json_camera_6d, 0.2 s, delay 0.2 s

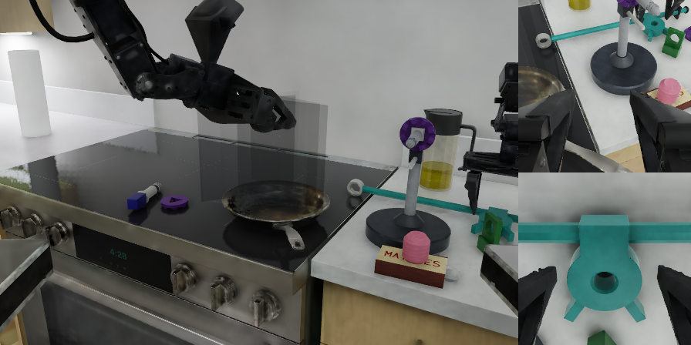R 454 76 874, 5 91 41, 86 17 -48, 75. L 28 -75 648, 76 11 64, 60 26 -75, 41. Camera 397, 0 -94 -33
{"right": {"position": [0.454, 0.076, 0.874], "rotation": [0.511, -0.371, 0.775, 0.858, 0.171, -0.484], "gripper": 0.075}, "left": {"position": [0.028, -0.075, 0.648], "rotation": [0.248, -0.960, -0.131, 0.603, 0.259, -0.755], "gripper": 0.041}}

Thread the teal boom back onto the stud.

{"right": {"position": [0.450, 0.093, 0.872], "rotation": [0.512, -0.348, 0.785, 0.858, 0.166, -0.486], "gripper": 0.076}, "left": {"position": [0.028, -0.075, 0.648], "rotation": [0.248, -0.960, -0.132, 0.603, 0.259, -0.754], "gripper": 0.040}}
